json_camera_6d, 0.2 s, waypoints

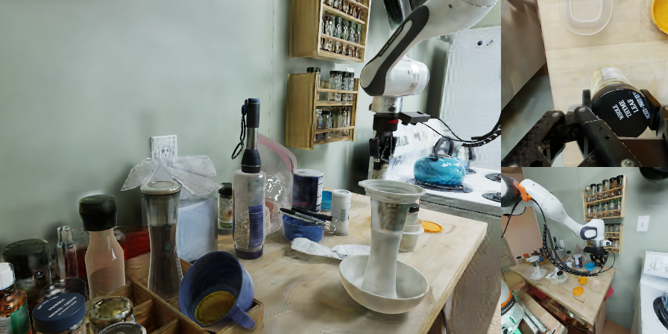R 426 -4 1049, -2 98 20, -75 12 -65, 49. Camera 339, 2 -98 -21
{"arm": {"position": [0.426, -0.004, 1.049], "rotation": [0.665, 0.162, -0.729, -0.746, 0.120, -0.655], "gripper": 0.049}}

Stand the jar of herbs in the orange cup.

{"arm": {"position": [0.423, 0.002, 0.993], "rotation": [0.659, 0.166, -0.733, -0.752, 0.117, -0.649], "gripper": 0.010}}
